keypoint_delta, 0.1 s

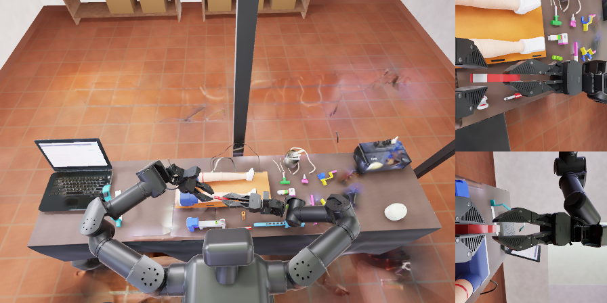R -15 1145 446, -99 5 14, 14 3 99, 12. L -86 1127 458, 67 73 -12, -14 -3 -99, 26. Camera 1339, 0 84 54, 100 0 0

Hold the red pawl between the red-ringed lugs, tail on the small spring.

R500500500501500511498499488 L502502499501501504500500495
